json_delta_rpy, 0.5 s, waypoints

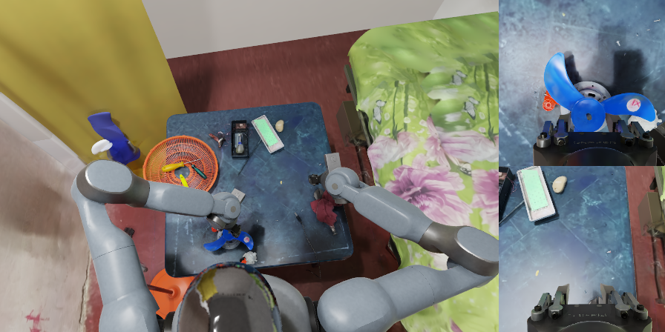R 469 -325 164, 43 1 -90, 4 -100 0, 45. L 303 39 103, -5 4 -100, -59 -81 0, 51. Camera 55 -35 1287, 40 -3 -92, -11 -99 -2

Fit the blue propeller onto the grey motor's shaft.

{"right": {"position": {"x": 0.3, "y": 0.0, "z": 0.2}, "rotation": {"roll": 0.0, "pitch": 0.0, "yaw": -0.1}}, "left": {"position": {"x": -1.7, "y": 0.3, "z": -9.7}, "rotation": {"roll": -0.1, "pitch": 0.1, "yaw": 0.1}, "grip": 0.10}}
